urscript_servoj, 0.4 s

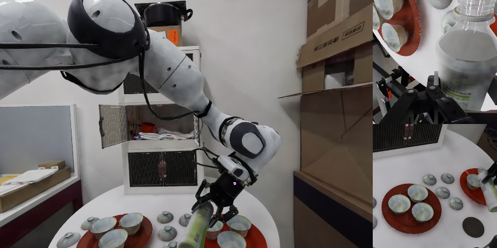R joints -17 48 -24 -87 33 89 118, 479 -236 136, -31 62 -72, 6 -74 -67, 56. Camera 25 -382 459, 92 37 -6, 37 -93 -4
servoj([-0.2886, 0.8429, -0.4209, -1.5143, 0.5820, 1.5508, 2.0595])
rq_move(92)

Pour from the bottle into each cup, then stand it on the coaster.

servoj([-0.3085, 1.0531, -0.4254, -1.2029, 0.5189, 1.3309, 2.2455])
rq_move(209)
